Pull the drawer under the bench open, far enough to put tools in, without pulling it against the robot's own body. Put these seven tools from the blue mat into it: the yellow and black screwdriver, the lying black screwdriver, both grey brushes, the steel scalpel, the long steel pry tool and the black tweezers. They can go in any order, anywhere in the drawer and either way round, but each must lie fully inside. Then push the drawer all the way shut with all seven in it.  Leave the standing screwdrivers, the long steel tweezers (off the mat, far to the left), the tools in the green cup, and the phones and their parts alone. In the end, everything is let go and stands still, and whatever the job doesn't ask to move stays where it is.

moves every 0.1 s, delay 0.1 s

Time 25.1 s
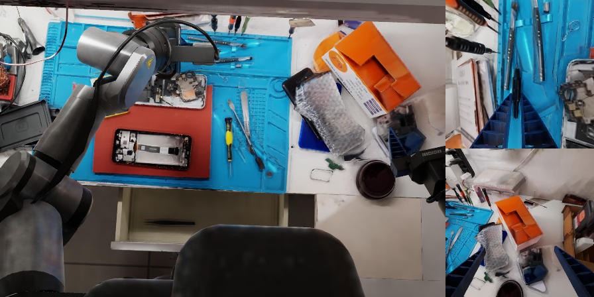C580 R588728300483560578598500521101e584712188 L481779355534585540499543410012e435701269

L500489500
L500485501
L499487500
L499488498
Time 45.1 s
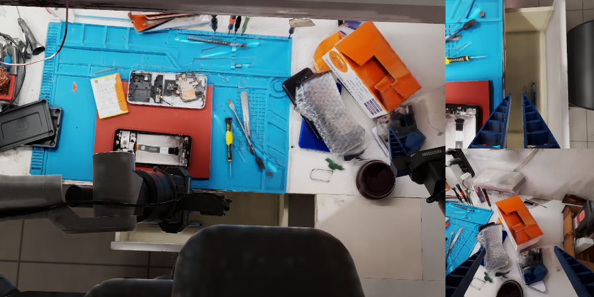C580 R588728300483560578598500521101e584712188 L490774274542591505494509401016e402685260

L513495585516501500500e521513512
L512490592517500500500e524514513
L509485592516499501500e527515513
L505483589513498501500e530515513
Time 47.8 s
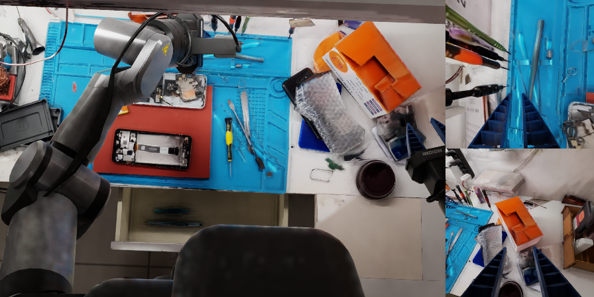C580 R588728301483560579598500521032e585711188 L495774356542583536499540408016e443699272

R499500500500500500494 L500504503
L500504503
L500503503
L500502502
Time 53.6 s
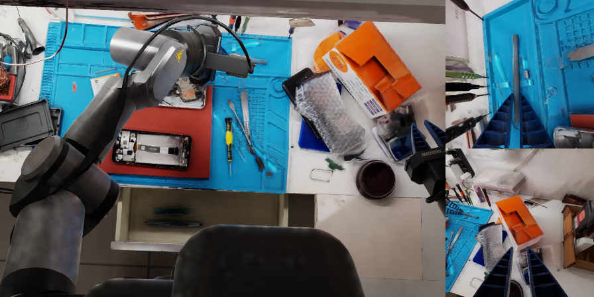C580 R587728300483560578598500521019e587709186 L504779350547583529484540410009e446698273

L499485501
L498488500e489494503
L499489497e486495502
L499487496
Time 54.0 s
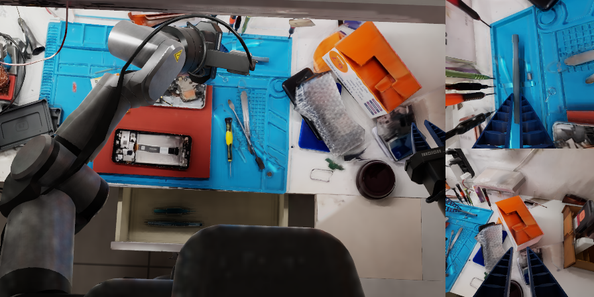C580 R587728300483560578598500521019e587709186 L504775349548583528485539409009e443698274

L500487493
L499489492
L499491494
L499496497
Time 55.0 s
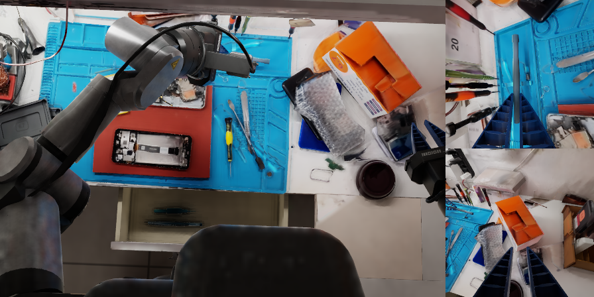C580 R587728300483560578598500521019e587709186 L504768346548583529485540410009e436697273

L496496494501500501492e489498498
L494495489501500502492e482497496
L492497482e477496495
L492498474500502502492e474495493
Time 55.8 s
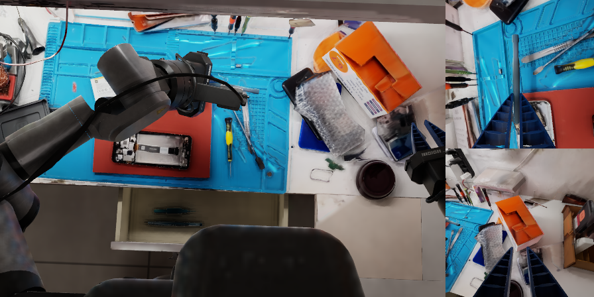C580 R587728300483560578598500521019e587709186 L498767327544586526482537409009e419693269

L487509427490502501492e469487485
L486507422489502501492e471486484
L485505420488500501492e473485484
L486502420487500500492e476484484
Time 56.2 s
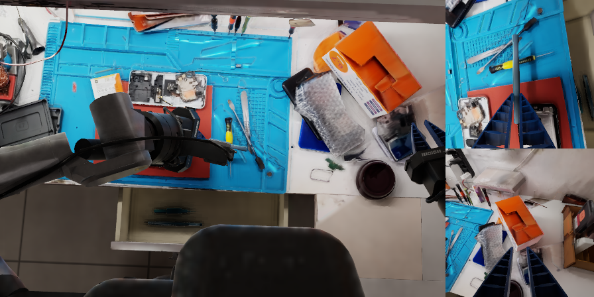C580 R587728300483560578598500521019e587709186 L491770297542590513480523405009e406687263

L486499425487499500492e479485485
L488496434488499500492e483486487
L491493445490499500492e486488489
L493494459492499500492e490491491
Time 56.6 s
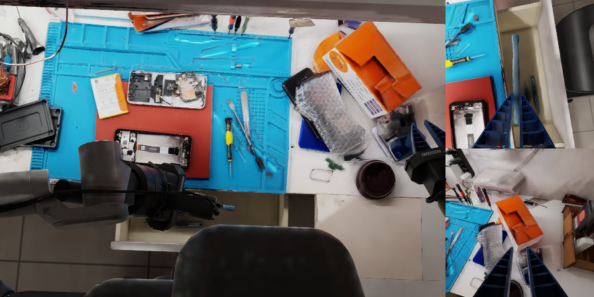C580 R587728300483560578598500521019e587709186 L485769268541591497482505402009e398682258

L496496476495499500492e494495495
L498498491e497498498
L500499498
hold
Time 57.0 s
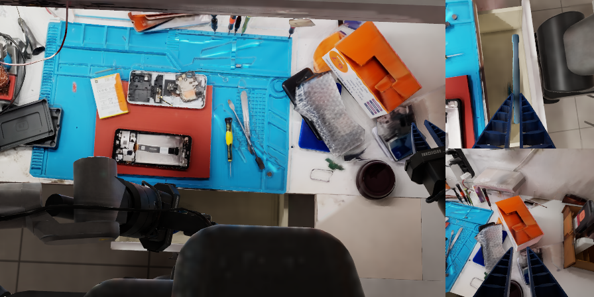C580 R587728300483560578598500521019e587709186 L483768259541591492483499401009e396680256

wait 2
L499509502500499501492e502503501
L494533505500494504492e509513504
L488560506501490508492e518523507
L482575502502491512492e524529509
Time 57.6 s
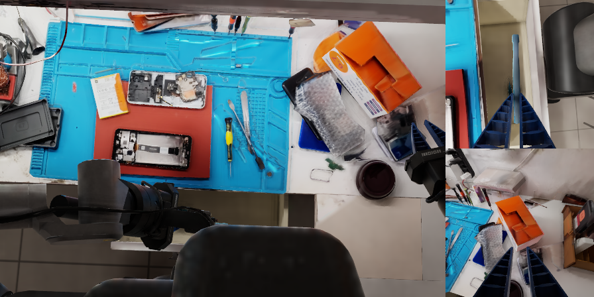C580 R587728300483560578598500521019e587709186 L481777261538593496490499400009e398683257

L479574497503495512492e527530509
L481561495504498510492e524524507
L486539496503500507492e517515504
L495515499e507506502
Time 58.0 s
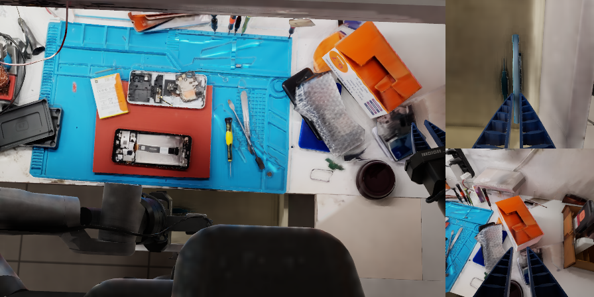C580 R587728300483560578598500521019e587709186 L473804261523597503498504400009e407693259

L500503502
L501500502
hold
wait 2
L501499501500500499514
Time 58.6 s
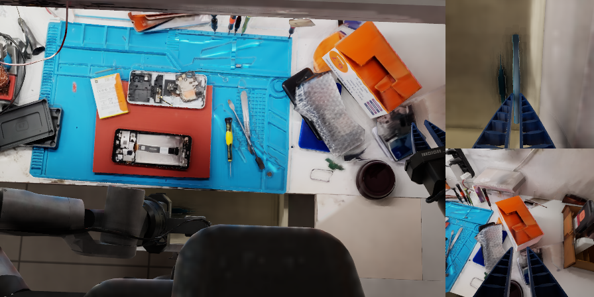C580 R587728300483560578598500521019e587709186 L472806261522597504497504400009e409695259

L500498501500500500510
L499499500500500500506
hold
hold
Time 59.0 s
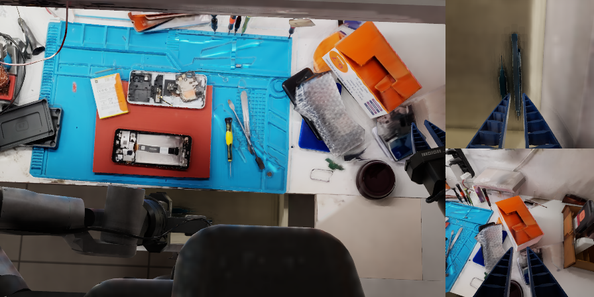C580 R587728300483560578598500521019e587709186 L472806261522597504497505400018e409695260

hold
hold
hold
hold
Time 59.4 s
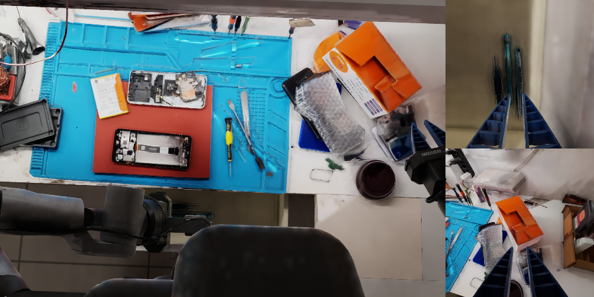C580 R587728300483560578598500521019e587709186 L472806261522597504497505400018e408694259

hold
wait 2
L499499500e498500498
L495495500499496499500e492498493
L489489500497492499500e483494486
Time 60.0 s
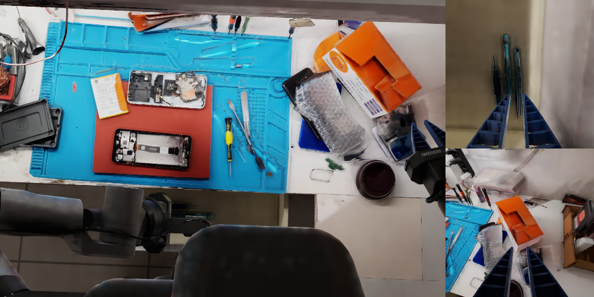C580 R587728300483560578598500521019e587709186 L472805261523597504498504400018e407694258

L482483501496490498500e476491479
L476478503496489498500e471486473
L469473505497488498500e469481469
L464469506498489499500e469475467
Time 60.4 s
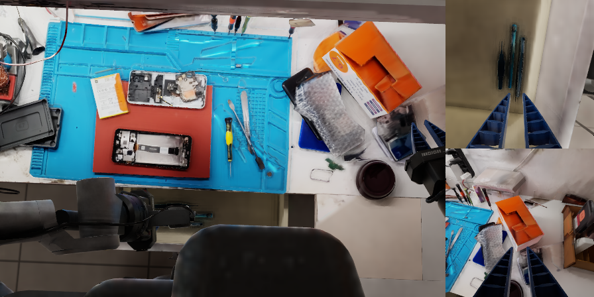C580 R587728300483560578598500521019e587709186 L464798262525597502512499401018e397689250

L459466505499492500500e471469467
L458463504500494501500e475465469
L458462503501496502500e479462472
L463463500501500503500e484463477
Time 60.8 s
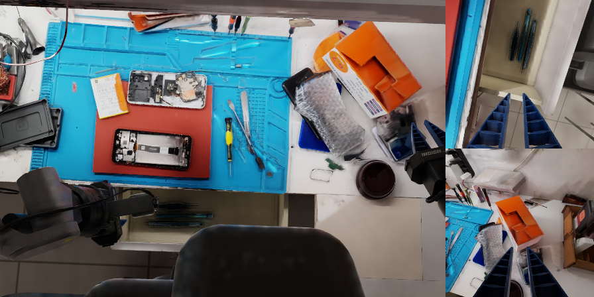C580 R587728300483560578598500521019e587709186 L448783264525597503522498402018e386676238

L469467498500502504500e489465482
L477472497500503503500e493470488
L484479497500503502500e496476492
L491487498e498486495
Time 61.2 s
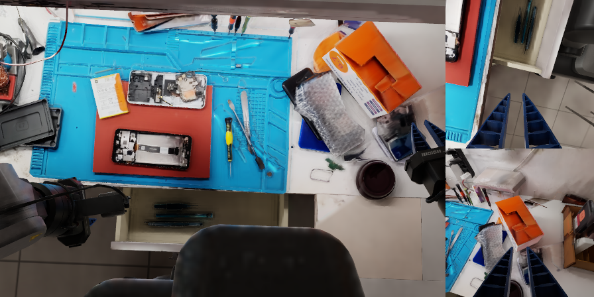C580 R587728300483560578598500521019e587709186 L437770264521598503519499402018e381663231

L497495500e499495498
hold
hold
hold
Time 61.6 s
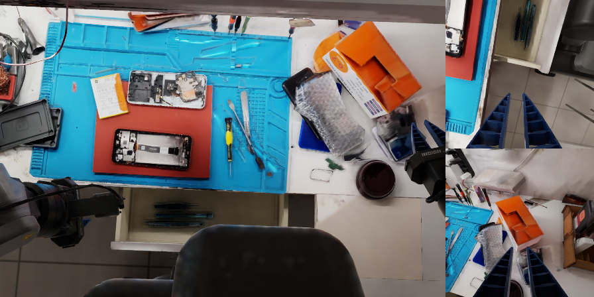C580 R587728300483560578598500521019e587709186 L435768264521598503518499402018e381660230

hold
R498503501499500501500e500501501
R490511503497499502500e499503505
R479522506495499504500e496507511
R467531507492498506500e494510515
R455538507490496506500e492512520
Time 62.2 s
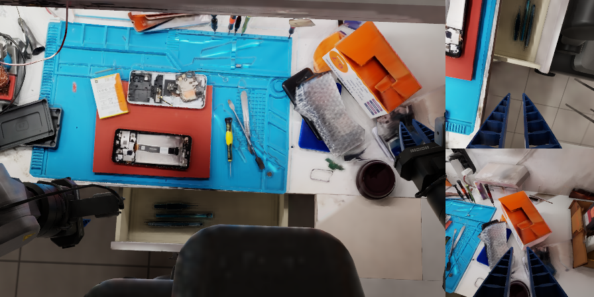C580 R582734302480563575597505522019e587711189 L435768264521598503518499402018e381660230

R445541507489495505500e490513524
R437543504488494505500e488513526
R431542500488492503500e487513527
R430539496489491500500e486511528
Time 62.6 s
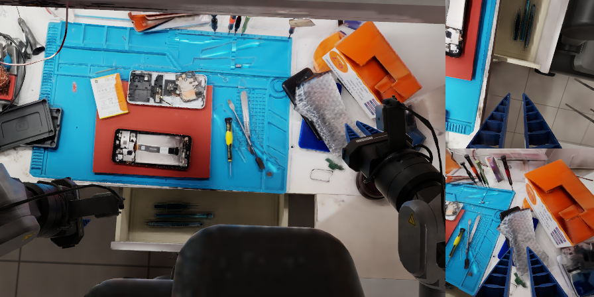C580 R560752305471573562595515526019e583716199 L435768264521598503518499402018e381660230

R431534492490490497500e486510528
R436530489492490495500e486508526
R443525488494490494500e487506524
R452520486496491494500e489504520
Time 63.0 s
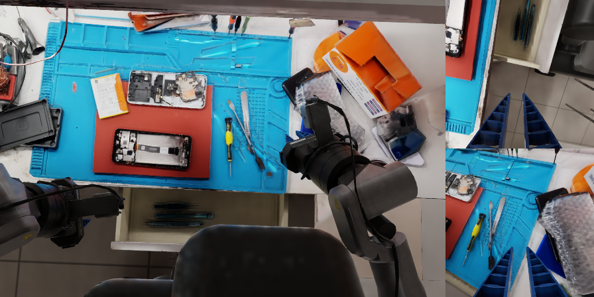C580 R534766302469582548592515535019e578719209 L435768264521598503518499402018e381660230

R463515489498492494500e491503517
R473511491498494495500e492502513
R484505495499497497500e495501508
R493501498e498501503
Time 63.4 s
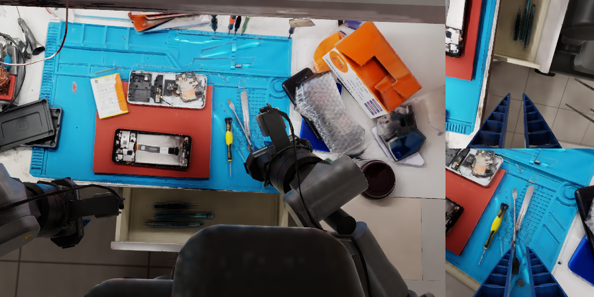C580 R521772298471586542590509543019e575721215 L435768264521598503518499402018e381660230

hold
hold
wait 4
R499512497499500500500
R498523494497501500500
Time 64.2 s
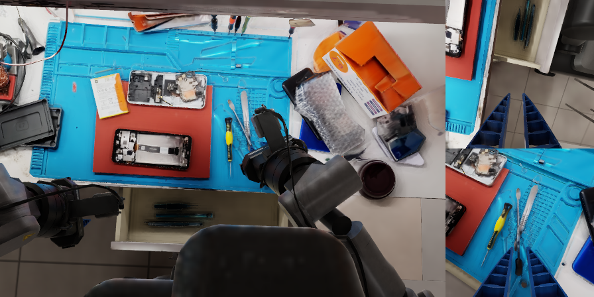C580 R520773298471586541590509544019e575721216 L435768264521598503518499402018e381660230

R499521494e507498504
R499513497e511497507
R501508500
R500505500
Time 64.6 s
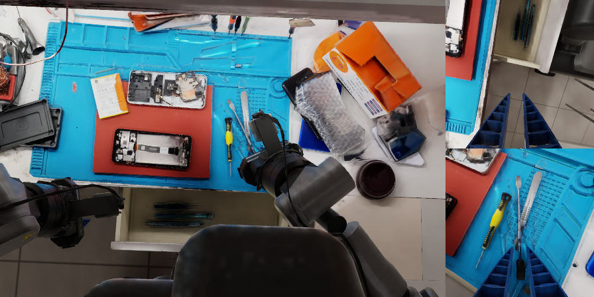C580 R519779296472587539590510542019e577720217 L435768264521598503518499402018e381660230

R500502500500500500481
R500500500501500500481e505498504
R500500500501500500494e505498504
hold
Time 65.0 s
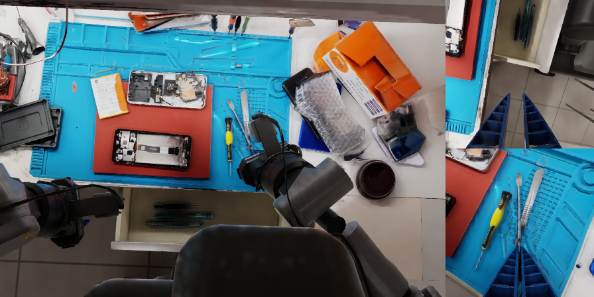C580 R519781296472587540590510542004e578720217 L435768264521598503518499402018e381660230

hold
hold
R501489500
R500478500
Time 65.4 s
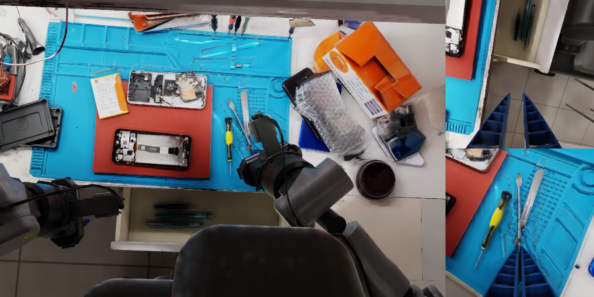C580 R519780296472587540590510543004e578720218 L435768264521598503518499402018e381660230

R499472495
R499471488e513495505
R500483491e512496506
R499495498
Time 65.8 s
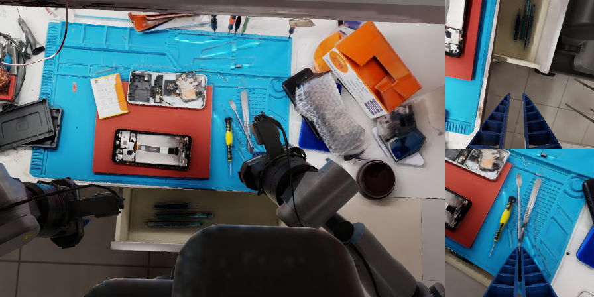C580 R519770293472587540590510542004e581719219 L435768264521598503518499402018e381660230

R499500499
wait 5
R498498497500498499497e503499503
R493497489502491498497e511495507
R488497477504483497497e522489510
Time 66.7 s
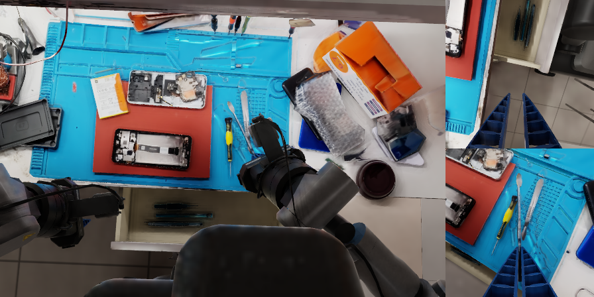C580 R518769292472587540589508545004e584717220 L435768264521598503518499402018e381660230

R489500462504478495497e530484513
R494504450502475494497e534479515
R503507443499476494497e534476514
R511508444497479495497e531475512
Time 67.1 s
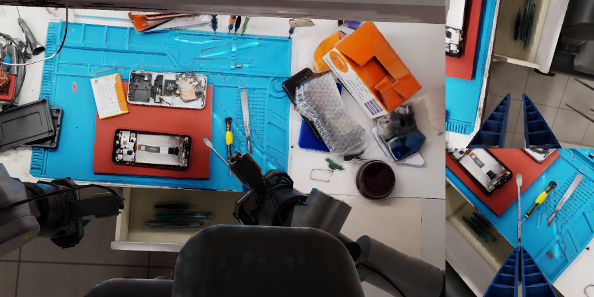C580 R514770275466588533571501571004e595711224 L435768264521598503518499402018e381660230

R513507452497484496497e525478509
R511505469497490497497e514486505
R504501488499496499497e505495502
hold
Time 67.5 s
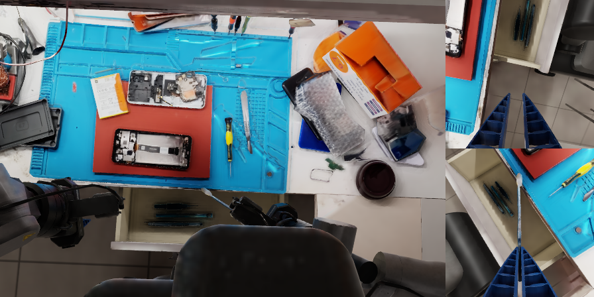C580 R518772258465591522556502583004e604703227 L435768264521598503518499402018e381660230

hold
hold
hold
R499504500500498499497e498501502
R497516499500493498497e495503506
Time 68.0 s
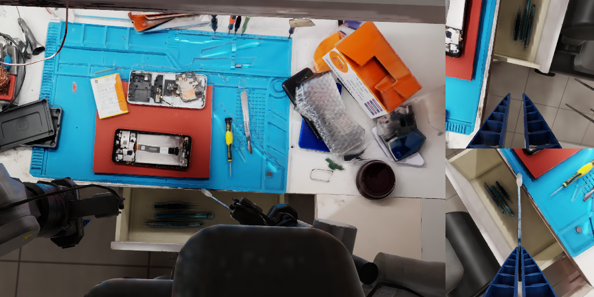C580 R518772258465591522555501583004e604703228 L435768264521598503518499402018e381660230

R495530498499487496497e491506509
R494540497499482495497e486508513
R494545499500479495497e484508515
R497547501500479495497e483507517
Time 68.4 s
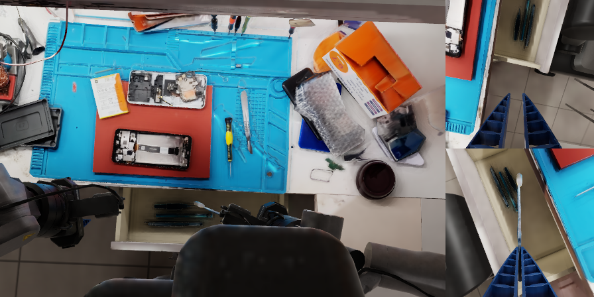C580 R516785258466593514535499594004e600705232 L435768264521598503518499402018e381660230

R499545503501480496497e483506517
R502539505501483496497e484505515
R503530505501487496497e486504512
R501518505501492498497e491503507
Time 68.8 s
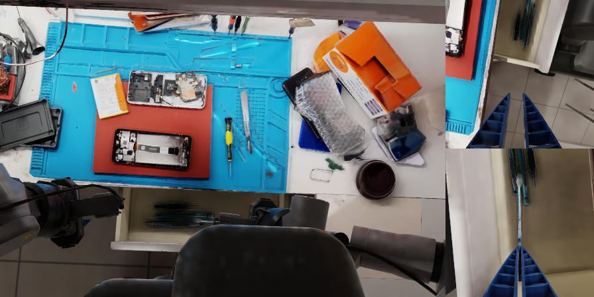C580 R516802259469595506508497600004e595708238 L435768264521598503518499402018e381660230

R500507502e496501503
hold
hold
hold
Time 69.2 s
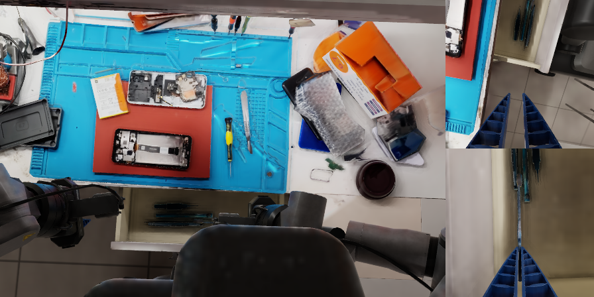C580 R517805260470595505503496600004e593708239 L435768264521598503518499402018e381660230

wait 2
R499499499500500500519
R499498499500500500519
R499498500500500500513
R500499500
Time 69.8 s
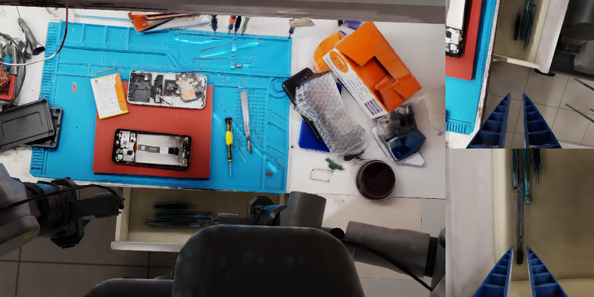C580 R516805259470595505503496600020e593708239 L435768264521598503518499402018e381660230

hold
hold
hold
hold
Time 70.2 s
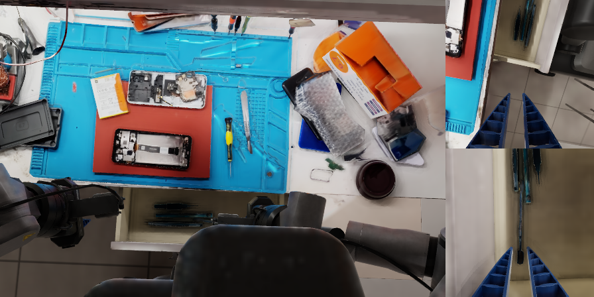C580 R516805259470595505503496600021e593708239 L435768264521598503518499402018e381660230

R500497501500502500500e501500499
R497487504499508501500e504499497
R493475508499515503500e507498496
R493465512500520505500e510496494
R495459513500522505500e511496493
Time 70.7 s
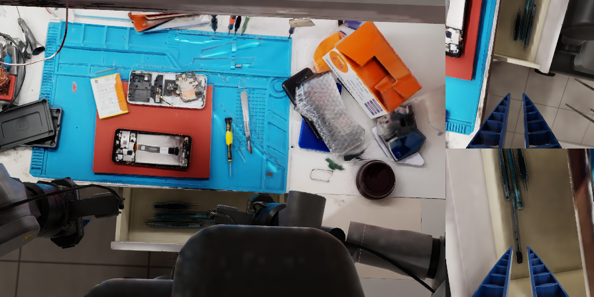C580 R514797262468594509519498598021e594708238 L435768264521598503518499402018e381660230

R498457514499523505500e511496492
R499459514500522506500e510496493
R501466512501518505500e509496494
R502479507501510503500e505497496
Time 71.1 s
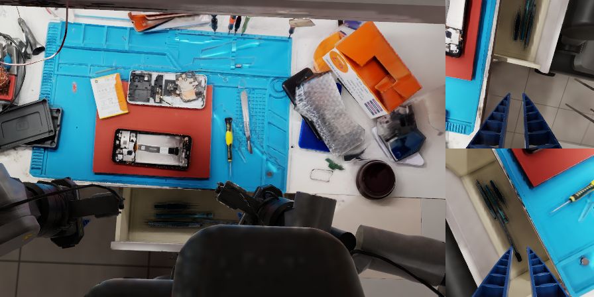C580 R513780268465592520550501586021e598706236 L435768264521598503518499402018e381660230

R501492503500503501500e503499498
R502499500
hold
hold
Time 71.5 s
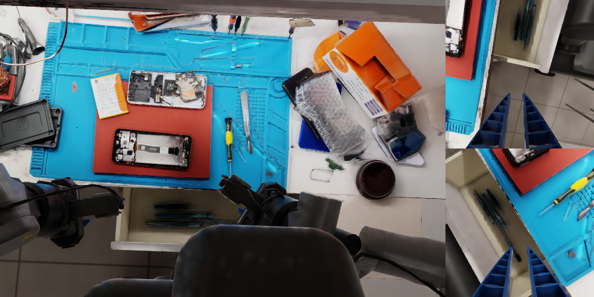C580 R513777269465591522555501583021e599706235 L435768264521598503518499402018e381660230

hold
R500501507501503500500e498502500
R500501526502512499500e490506504
R499500550503522499500e479511510
R497496567505529500500e470513515
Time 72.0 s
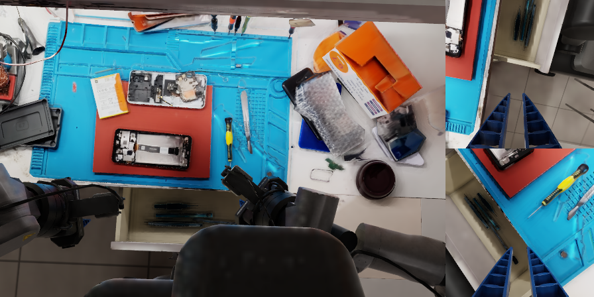C580 R514777276469591527565500576021e596707236 L435768264521598503518499402018e381660230

R498493571506534502500e465512517
R498491565505534503500e464511516
R499490555503532503500e464508515
R499490541502526504500e470505512
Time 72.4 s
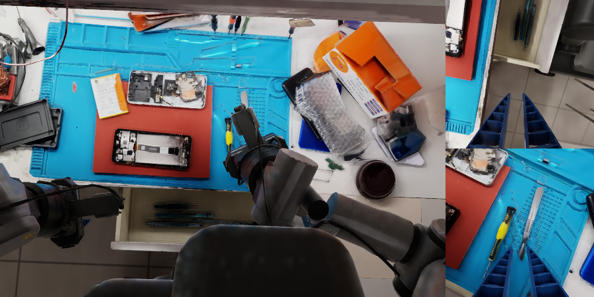C580 R516775302485588544593498536021e583712242 L435768264521598503518499402018e381660230

R499493524501515503500e482502507
R500498509500506501500e492501503
R499499503
hold
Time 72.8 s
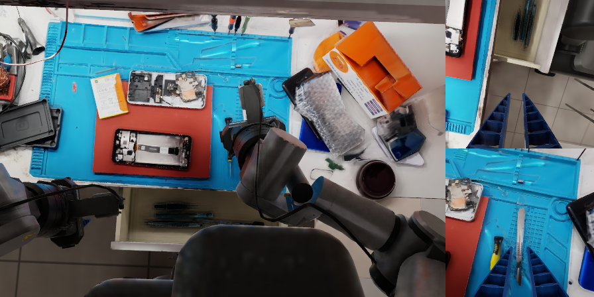C580 R516773311491588547599500517021e576713245 L435768264521598503518499402018e381660230

hold
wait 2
R500511501
R499522501499500500500
R500521498
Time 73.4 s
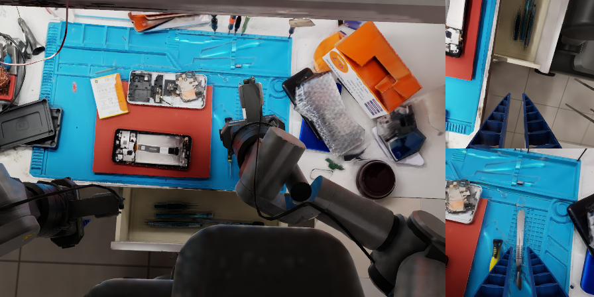C580 R516775312492587548599500517021e576713245 L435768264521598503518499402018e381660230

R500514498
R499508499
R499506499
R499503499500499500479
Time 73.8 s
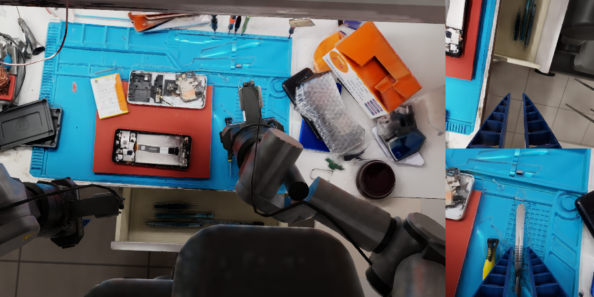C580 R516780312492588547599500517021e575714244 L435768264521598503518499402018e381660230

R500502499500499500479
R499501499500500500490
R499501499500500500490
R500501498499500500490
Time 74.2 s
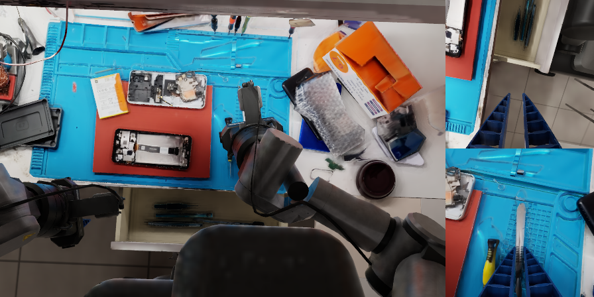C580 R515781312492588547599500517011e575714244 L435768264521598503518499402018e381660230

R500490498
R500479499
R499471496e503500499
R500470489e504501496
